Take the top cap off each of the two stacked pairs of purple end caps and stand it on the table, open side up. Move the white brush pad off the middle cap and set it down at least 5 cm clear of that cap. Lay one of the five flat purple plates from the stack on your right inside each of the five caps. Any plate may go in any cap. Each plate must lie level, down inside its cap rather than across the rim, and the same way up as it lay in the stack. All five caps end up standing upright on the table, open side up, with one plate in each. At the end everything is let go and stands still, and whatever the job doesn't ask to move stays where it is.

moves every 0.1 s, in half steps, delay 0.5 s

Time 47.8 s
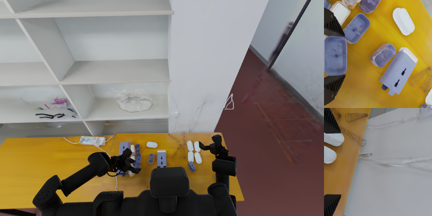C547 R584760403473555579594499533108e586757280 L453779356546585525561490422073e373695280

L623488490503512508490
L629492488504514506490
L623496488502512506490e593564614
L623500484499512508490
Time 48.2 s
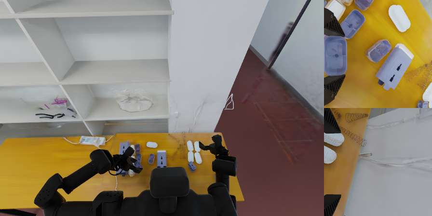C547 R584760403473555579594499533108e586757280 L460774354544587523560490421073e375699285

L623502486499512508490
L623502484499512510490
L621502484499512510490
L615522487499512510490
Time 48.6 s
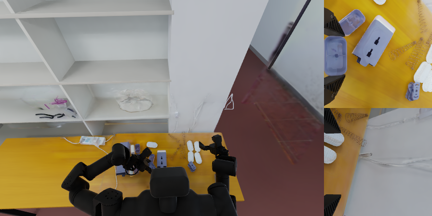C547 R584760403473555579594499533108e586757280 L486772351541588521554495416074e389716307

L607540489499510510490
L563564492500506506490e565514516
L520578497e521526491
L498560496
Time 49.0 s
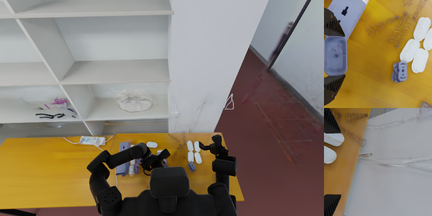C547 R584760403473555579594499533108e586757280 L512772348538591518548497412074e411722327

L499536492498502502490
L498514498
L498506496
hold
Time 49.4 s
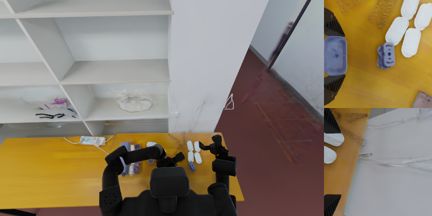C547 R584760403473555579594499533108e586757280 L530781347535592516542500409074e429723336

hold
hold
L498500498500500502514
L500500498500500502513
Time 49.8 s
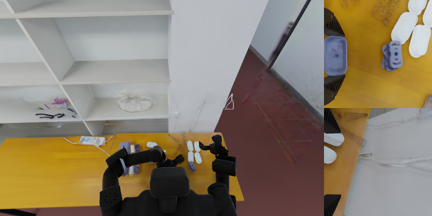C547 R584760403473555579594499533108e586757280 L530788346535592516542500409074e429727334

L500480502500500500511
L500460502500500500505
L527442520502498496500
L554434532504496494500
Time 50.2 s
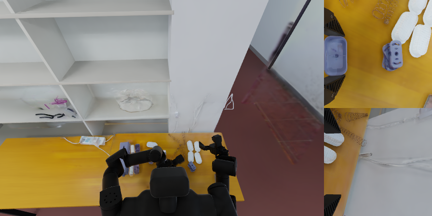C547 R584760403473555579594499533108e586757280 L530788346534593516542500409074e429726334

L583456548507492492500e562470528
L601482557507492490500e577484519
L603508553505492490500
L603520551505490490500
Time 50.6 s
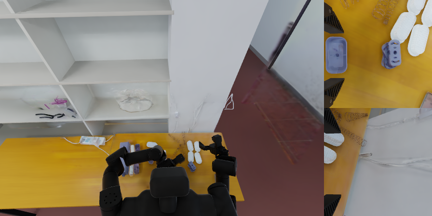C547 R584760403473555579594499533108e586757280 L531783346534593515542499409085e431724336

L566542532502492494500
L531562512
L508554503
L502532496
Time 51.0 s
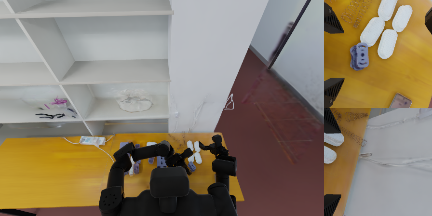C547 R584760403473555579594499533108e586757280 L546776354539590520545500411085e441720340

L500512500
L498504500
hold
hold
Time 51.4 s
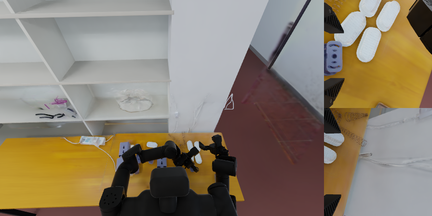C547 R584760403473555579594499533108e586757280 L561784361542587524549500413085e452723339

L500500502500500500460
L500500502500500500460
L498500504500500500460
L498500502500500500460
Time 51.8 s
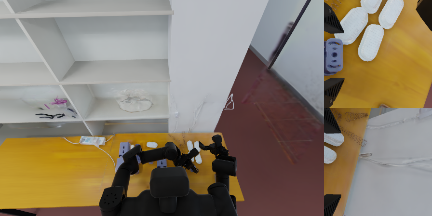C547 R584760403473555579594499533108e586757280 L561787361542588524549500413085e453724338

L496478502500500500460
L496454500500500500460e493472514
L461446481502504498490e455478511
L422452465502506500490
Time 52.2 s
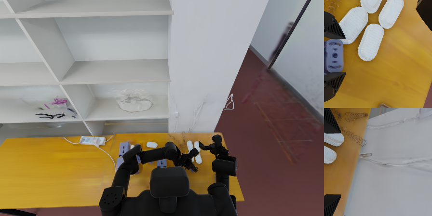C547 R584760403473555579594499533108e586757280 L561787361542588523549500413065e453724338

L397476447500508500490
L394488441500510498490
L405512444500510500490
L425522453500508498490
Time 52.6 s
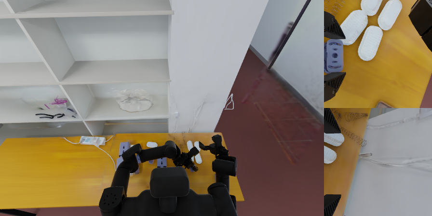C547 R584760403473555579594499533108e586757280 L559782360542588523549499413065e450722339

L462526469e458528467
L489524487e489526479
L505510492
L502502494
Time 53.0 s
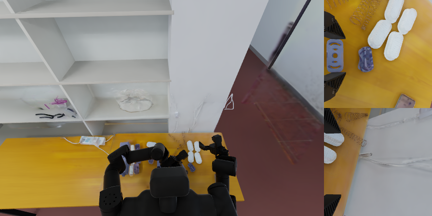C547 R584760403473555579594499533108e586757280 L538778351543588522545500410065e431722337

hold
hold
hold
hold
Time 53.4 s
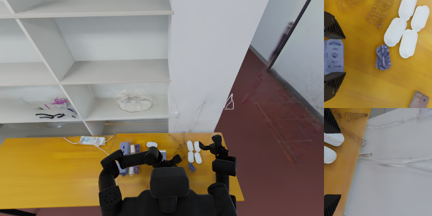C547 R584760403473555579594499533108e586757280 L531783347544588521542500409065e422726331

L500498494
L499498492
L498498496
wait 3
L496500502
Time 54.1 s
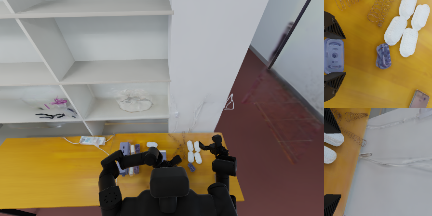C547 R584760403473555579594499533108e586757280 L531783346544588520542500409065e422727331

L496500502
hold
hold
hold
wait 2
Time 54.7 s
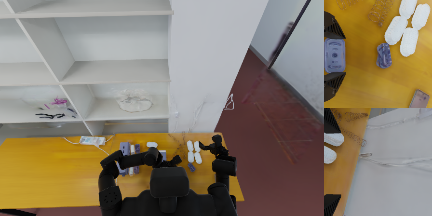C547 R584760403473555579594499533108e586757280 L531783346544588520542500409065e422727331

hold
L498500502500498500521
L498498502500498500521
L508478503500500500518
L516458505500498500508
L558460532500490504500
L595476550498482506500
L613496555497478508500
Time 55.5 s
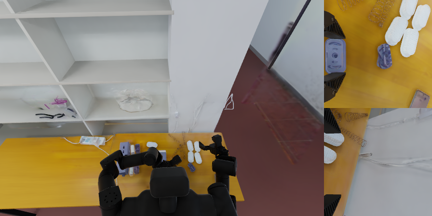C547 R584760403473555579594499533108e586757280 L530783346544588520542500409072e422726331

L612514559495476510500
L581548541496486506500
L546576529500492504500
L513568511
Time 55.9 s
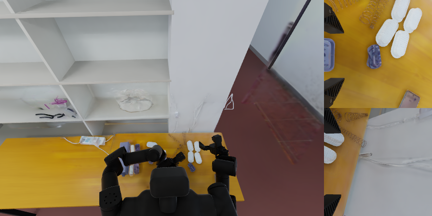C547 R584760403473555579594499533108e586757280 L538776349542588521546499411085e431724335

L504542496
L500518500
L498508498
hold
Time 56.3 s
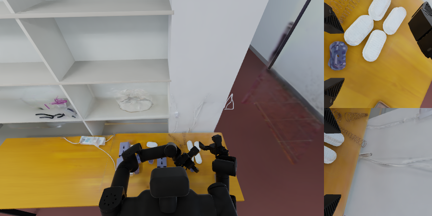C547 R584760403473555579594499533108e586757280 L559781359536590525557500418085e453721339

hold
L500502500500500500460
L500504500500502500460
L500502500500502500460
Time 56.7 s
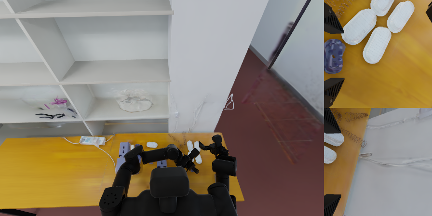C547 R584760403473555579594499533108e586757280 L560788360534591525557500418085e455724338

L498502502500500500460
L498480502500502500460
L498458502500504500460e499468516
L473434508500510500490e470454524
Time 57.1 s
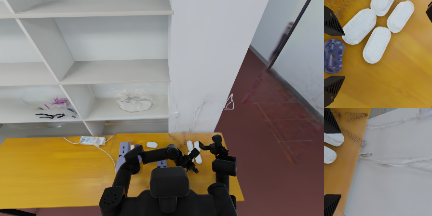C547 R584760403473555579594499533108e586757280 L560788360535591524557500418078e455724338

L443426516502516500490
L408450524502526498490
L388476525502538498490
L374492526502538500490
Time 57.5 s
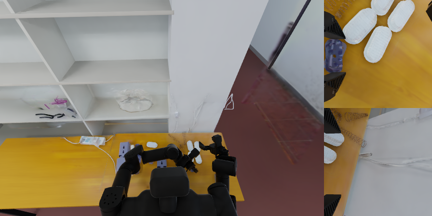C547 R584760403473555579594499533108e586757280 L559786359535591523556499417065e454722339

L376488522502534498490
L374492520502534500490
L375494518502534500490e386438468
L373496516502536500490
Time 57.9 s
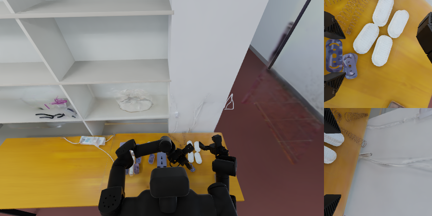C547 R584760403473555579594499533108e586757280 L545776362538591517542499409065e442714342

L367500517502536502490
L373504516500538504490
L375506518500542504490
L401526516500528502490e458508463
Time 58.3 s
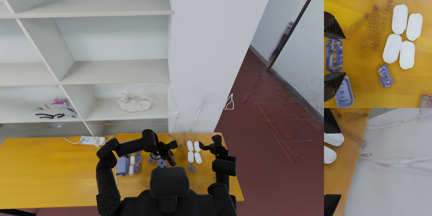C547 R584760403473555579594499533108e586757280 L519775367542590507517499402065e418706338

L423546515500512502490e474528470
L464542500496506500490
L488530499
L500514498
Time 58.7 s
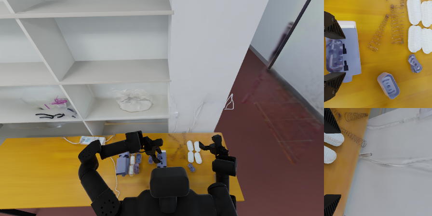C547 R584760403473555579594499533108e586757280 L493775370542590495488500401065e400696329

L500506498
hold
hold
hold
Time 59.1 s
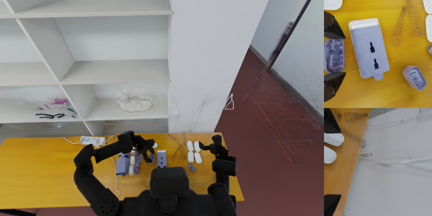C547 R584760403473555579594499533108e586757280 L480782373541591491479500402065e395699324

L500500498500502500521
L500500498500502500521
L506478498500498500518
L510458497500496500508
L551454493502484498500
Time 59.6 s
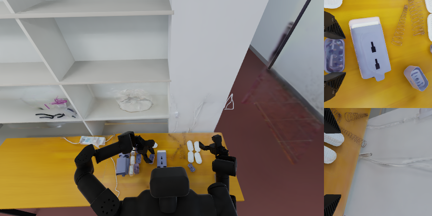C547 R584760403473555579594499533108e586757280 L480783373541591491479500402065e395699324

L583468487502470500500
L616482474502468500500
L628490472500468498500e575562545
L632494469500468498500e597588542
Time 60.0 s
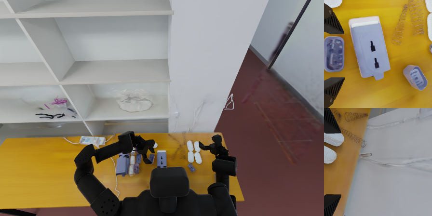C547 R584760403473555579594499533108e586757280 L481781372541591490479499402084e396699325

L636494471500464496500
L634492473498464496500
L632494475496464496500
L638496473496460496500e636552503
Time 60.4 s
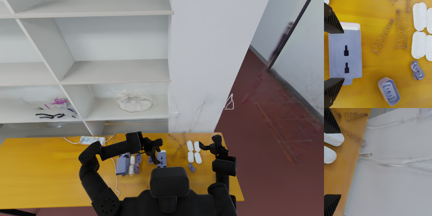C547 R584760403473555579594499533108e586757280 L499776370541591501503500400085e404702330

L648498474498456500500e628522506
L650512472496450502500e626516500
L644530469496446504500e623520488
L592566474496464506500e579526481
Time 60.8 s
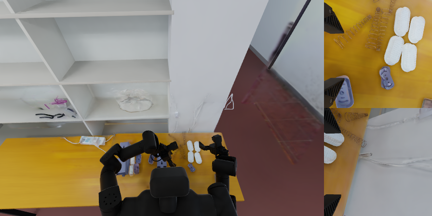C547 R584760403473555579594499533108e586757280 L524776365540591513527502404085e427720336

L539588479498488504500
L506566500500494502500
L502536494
L500514500
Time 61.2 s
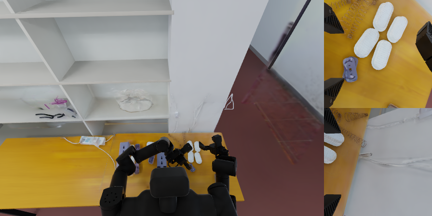C547 R584760403473555579594499533108e586757280 L550775362538590523553500415085e447727336

L498506500
Le496492506
Le496492506
L498498504
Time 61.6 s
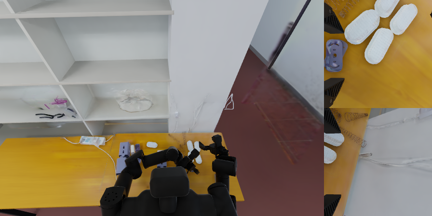C547 R584760403473555579594499533108e586757280 L559789359533591526562500421085e456731333

hold
hold
L500498500500500500460
L500498500500500500460
